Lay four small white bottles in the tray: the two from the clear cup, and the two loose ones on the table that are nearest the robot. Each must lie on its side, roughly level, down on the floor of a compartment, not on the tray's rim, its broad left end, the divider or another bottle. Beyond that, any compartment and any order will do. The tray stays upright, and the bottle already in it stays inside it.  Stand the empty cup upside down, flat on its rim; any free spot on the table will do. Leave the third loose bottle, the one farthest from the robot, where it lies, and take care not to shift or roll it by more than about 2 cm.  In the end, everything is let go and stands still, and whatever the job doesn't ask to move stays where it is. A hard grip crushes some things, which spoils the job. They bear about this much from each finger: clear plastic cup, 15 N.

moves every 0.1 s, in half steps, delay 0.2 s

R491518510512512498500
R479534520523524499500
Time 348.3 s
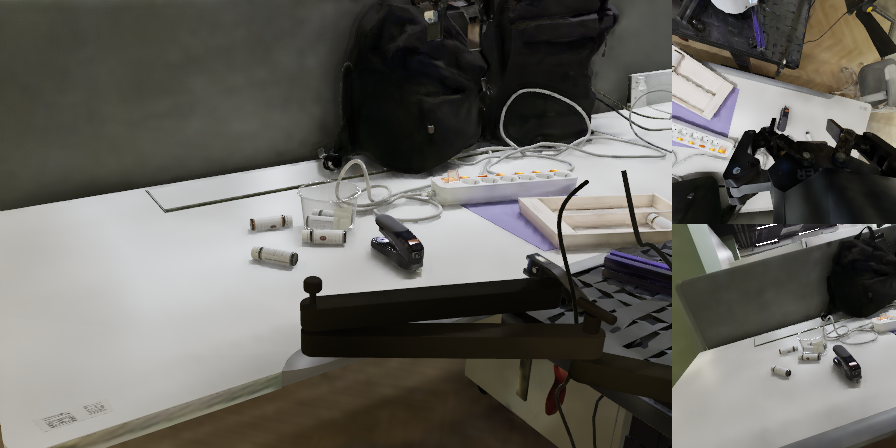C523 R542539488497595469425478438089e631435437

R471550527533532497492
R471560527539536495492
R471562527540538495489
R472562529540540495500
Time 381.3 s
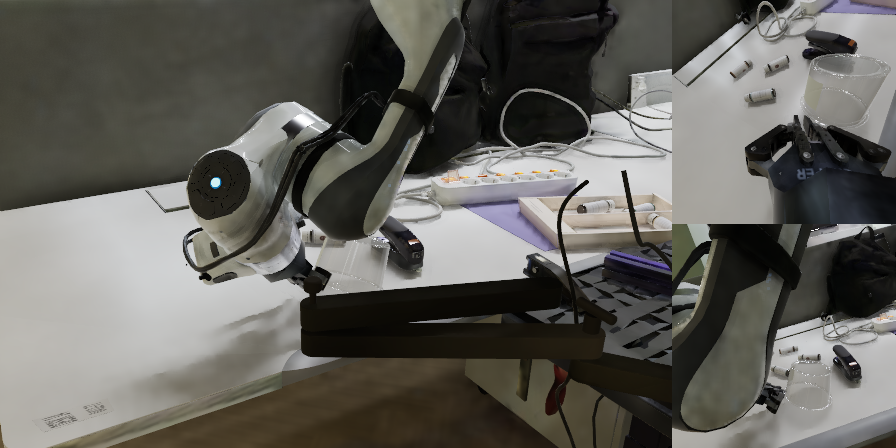C523 R484616461518572566586521453015e560491446

R485414494448510520500
R492444509460524520500
R494468513471536520500
R490490514477546520507
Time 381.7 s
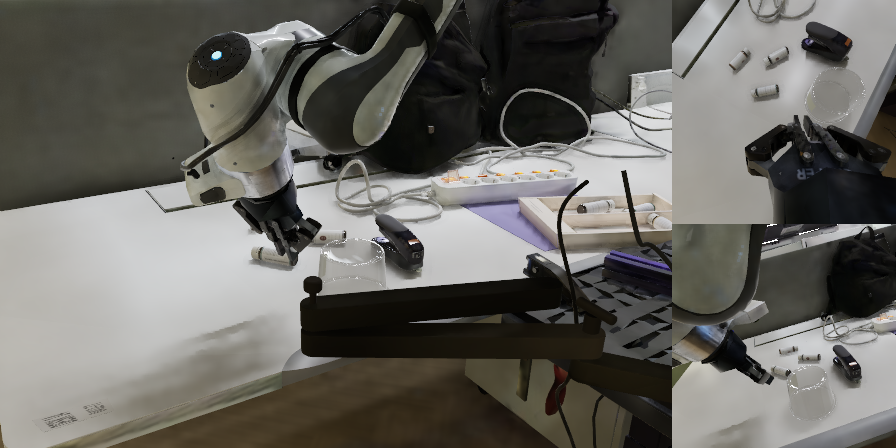C523 R481604460515586549583516446015e566480454

R486500513480552522507
R481504517480554522508
R475502525482556523500
R469502534482558523505
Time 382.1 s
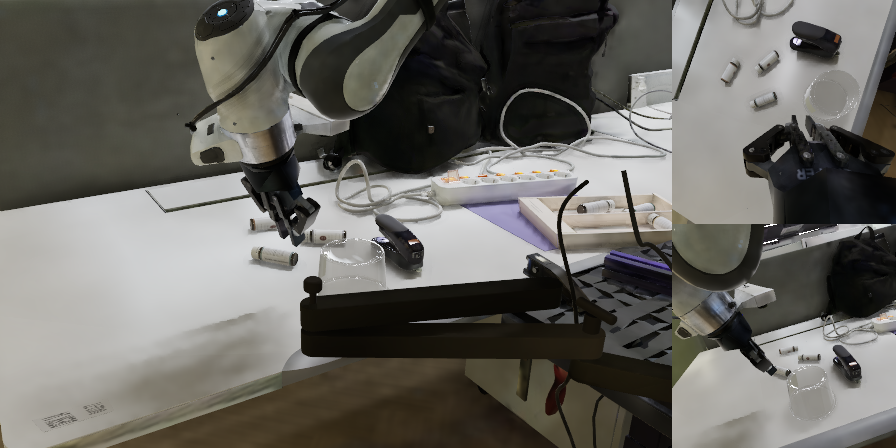C523 R483601464517591537567516428023e570476460

R466502537483558525500
R462502538483558525506
R460504539485560524500
R461506541485560524506
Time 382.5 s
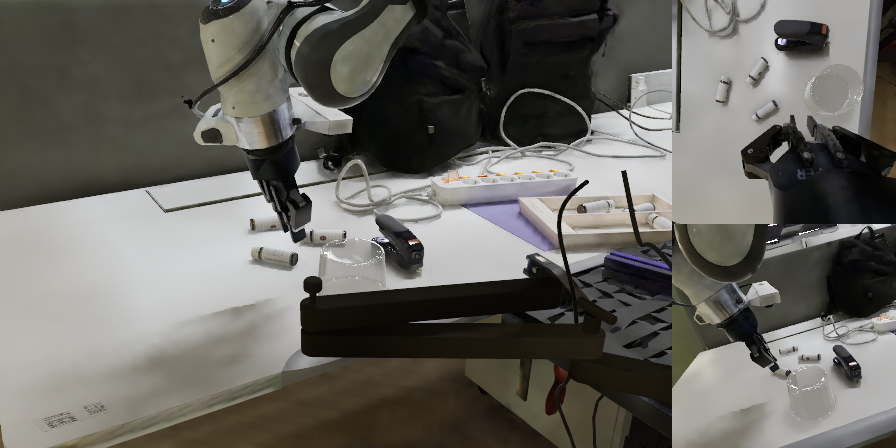C523 R482602469518594528548516414028e572476464

R459508539485560524500
R459508541485558524505
R457510542484558522500
R458510544484560522506e501518523
